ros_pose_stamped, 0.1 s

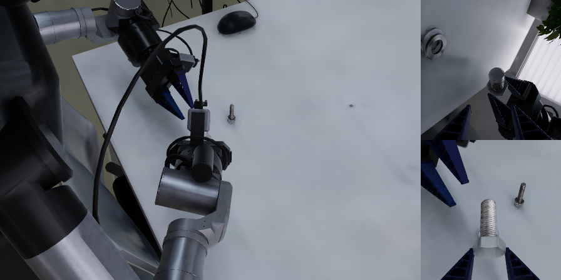R 355 19 98, 40 76 -51, 89 -46 1, 34. L 355 108 108, 20 -92 -34, 44 -23 87, 44. Camera 53 -634 1038, 27 55 -79, 90 -44 0
right_pose: {position: {x: 0.3548, y: 0.0189, z: 0.0984}, orientation: {x: -0.741, y: -0.453, z: -0.425, w: 0.256}}
right_gripper: {position: 0.0335}
left_pose: {position: {x: 0.3553, y: 0.1084, z: 0.1081}, orientation: {x: 0.782, y: 0.247, z: -0.051, w: 0.570}}
left_gripper: {position: 0.0443}

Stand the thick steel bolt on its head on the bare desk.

right_pose: {position: {x: 0.3532, y: 0.0155, z: 0.0957}, orientation: {x: -0.732, y: -0.445, z: -0.441, w: 0.267}}
right_gripper: {position: 0.0000}
left_pose: {position: {x: 0.3629, y: 0.0919, z: 0.1041}, orientation: {x: 0.782, y: 0.247, z: -0.050, w: 0.570}}
left_gripper: {position: 0.0445}
